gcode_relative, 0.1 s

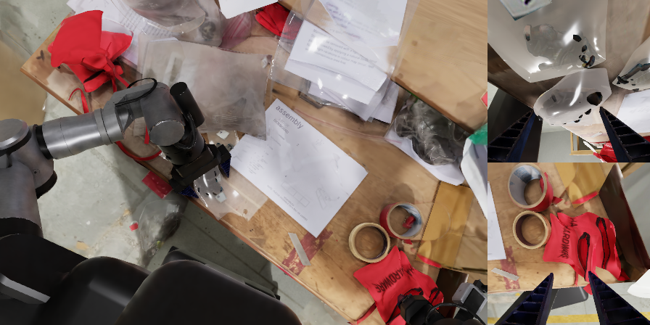R 187 -390 142, 25 4 -97, -33 -94 -12, 49. L 251 106 17, -24 -39 -89, 86 -52 0, 89. Camera 198 -7 984, 14 6 -99, 41 -91 0

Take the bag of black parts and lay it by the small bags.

T1 G91 G1 X-1.7 Y-3.3 Z0.7 A0.2 B-0.1 C-1.2 S43.7
T2 G91 G1 X0.0 Y0.0 Z0.0 A0.0 B0.0 C0.0 S74.9
